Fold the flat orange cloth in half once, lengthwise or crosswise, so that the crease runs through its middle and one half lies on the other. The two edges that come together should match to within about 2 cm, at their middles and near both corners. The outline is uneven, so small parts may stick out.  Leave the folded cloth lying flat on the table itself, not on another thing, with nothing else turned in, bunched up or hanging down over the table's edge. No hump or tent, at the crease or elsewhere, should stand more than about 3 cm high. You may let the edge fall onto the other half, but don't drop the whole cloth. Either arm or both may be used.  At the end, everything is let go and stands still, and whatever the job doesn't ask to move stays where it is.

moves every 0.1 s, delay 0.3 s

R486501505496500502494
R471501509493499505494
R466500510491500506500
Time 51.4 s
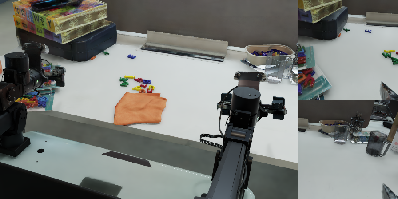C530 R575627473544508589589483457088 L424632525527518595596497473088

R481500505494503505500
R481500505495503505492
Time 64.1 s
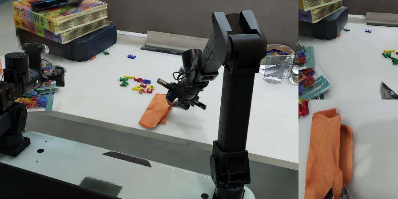C530 R519659512466576555587548486009 L424633525527519595596497473088

R498502497
R498502498
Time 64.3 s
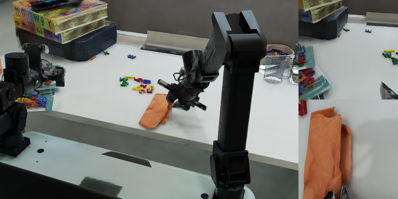C530 R519659512466576555587548487009 L424633525527519595596497473088

R498502498
R499502498
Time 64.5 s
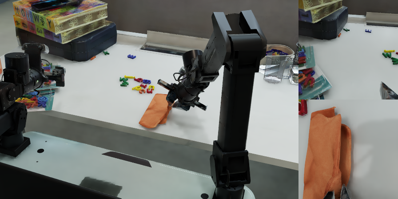C530 R519659512466576555587548487009 L424633525527519595596497473088

hold
hold
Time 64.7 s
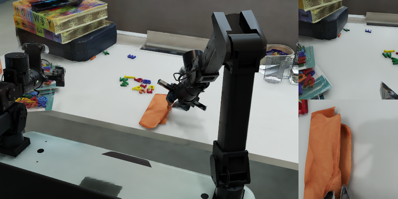C530 R519659512465576554586549487009 L424633525527519595596497473088

hold
hold
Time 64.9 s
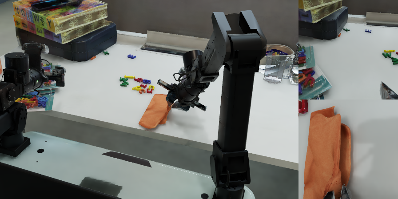C530 R519659511464576554586549487009 L424633525527519595596497473088

R500500500500500500528
R500500500500500500528
R500500500500500500521
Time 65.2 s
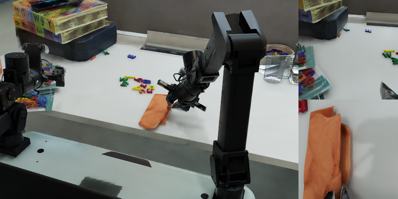C530 R519659511464576554586549487009 L424633525527519595596497473088

hold
hold
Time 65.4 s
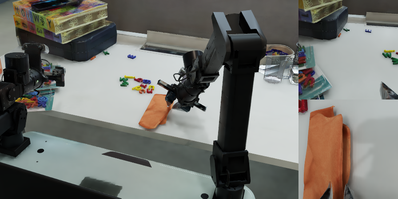C530 R519659511464576554586549487023 L424633525527519595596497473088

hold
hold
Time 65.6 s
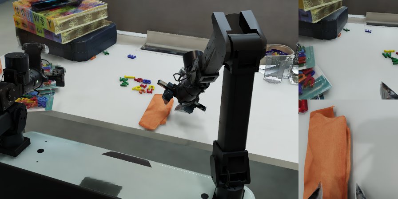C530 R519659511464576554586549487035 L424633525527519595596497473088

R507487492500502497500
R514474485501504494500
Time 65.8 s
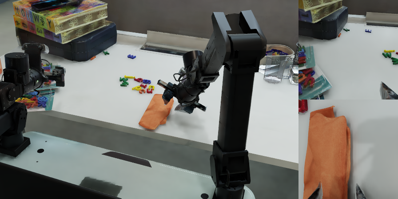C530 R519659511464576554586549487035 L424633525527519595596497473088

R514463473501506490500
R510460464500506487500
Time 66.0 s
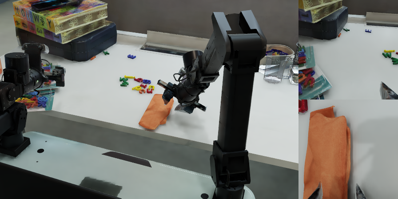C530 R519659511464576554586549487035 L424633525527519595596497473088

R508460458499507487500
R510459458499508486500
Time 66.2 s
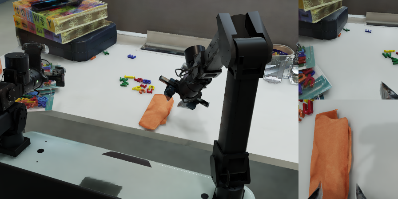C530 R521652508469576556588546486035 L424633525527519595596497473088

R508475474499507491500
R506492488499504495500
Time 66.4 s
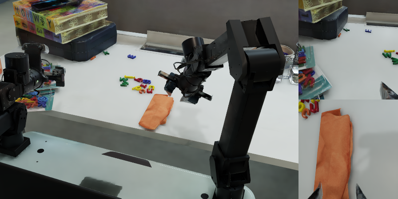C530 R522644501476578558591539485035 L424633525527519595596497473088

R504503497498503498500
R503501499
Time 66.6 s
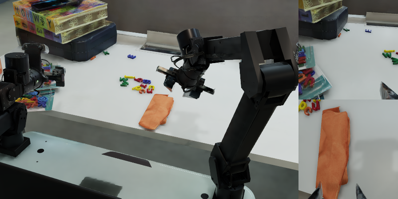C530 R523636494483579559593533482035 L424633525527519595596497473088

R502500500
R502500500
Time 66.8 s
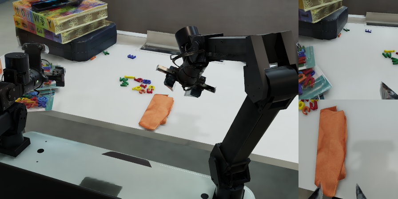C530 R523635493486580559593531481035 L424633525527519595596497473088

hold
hold
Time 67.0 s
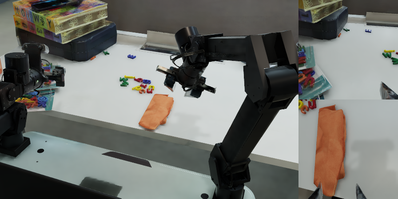C530 R523636492486580558593531480035 L424633525527519595596497473088

hold
hold
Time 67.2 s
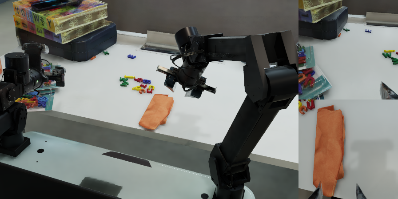C530 R524636492487580558593530479035 L424633525527519595596497473088

hold
hold
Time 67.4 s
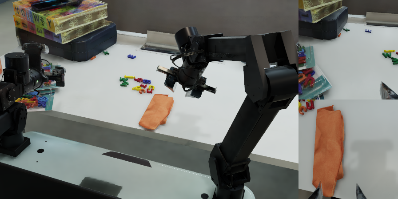C530 R524636492487580558593530479035 L424633525527519595596497473088

hold
hold
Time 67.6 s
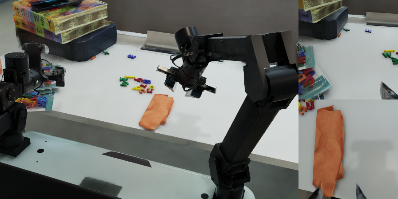C530 R524636492487580558593530479035 L424633525527519595596497473088

hold
hold
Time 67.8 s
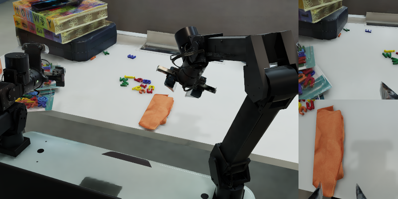C530 R524636492487580558593530479035 L424633525527519595596497473088

hold
hold
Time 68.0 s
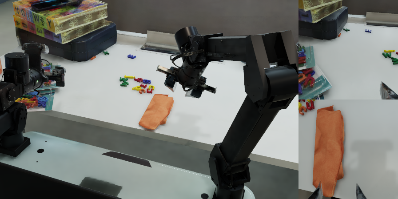C530 R524636492487580558593530479035 L424633525527519595596497473088

hold
hold
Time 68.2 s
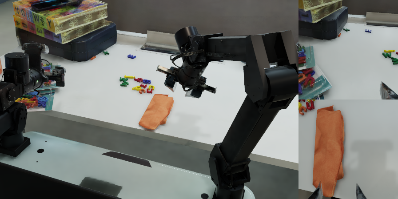C530 R524636492487580558593530479035 L424633525527519595596497473088

done
